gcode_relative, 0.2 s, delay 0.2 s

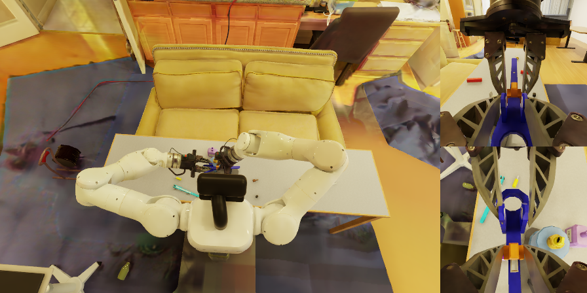R 311 26 420, -2 49 -87, 100 4 0, 21. L 309 72 435, 4 -95 -29, -100 -5 0, 26. Camera -164 -8 1500, 49 3 -87, 6 -100 0

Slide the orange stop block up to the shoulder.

T1 G91 G1 X0.0 Y0.4 Z0.0 A0.0 B0.0 C0.0 S34.1
T2 G91 G1 X0.2 Y0.4 Z-0.4 A0.0 B0.0 C0.0 S0.0
